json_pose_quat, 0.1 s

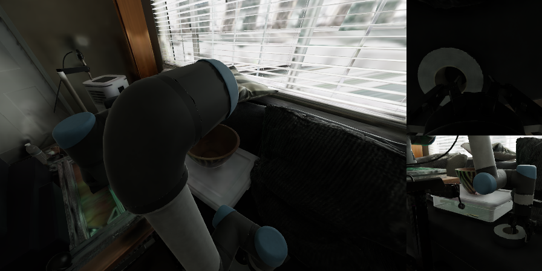R 224 -564 177, 0 0 -100, -26 -97 0, 64. Camera 40 -546 905, 53 59 -61, 72 -70 -6
{"arm": {"position": [0.224, -0.564, 0.177], "rotation": [0.002, -0.992, 0.129, 0.000], "gripper": 0.064}}

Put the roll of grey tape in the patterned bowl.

{"arm": {"position": [0.224, -0.565, 0.159], "rotation": [0.001, -0.992, 0.129, 0.000], "gripper": 0.024}}
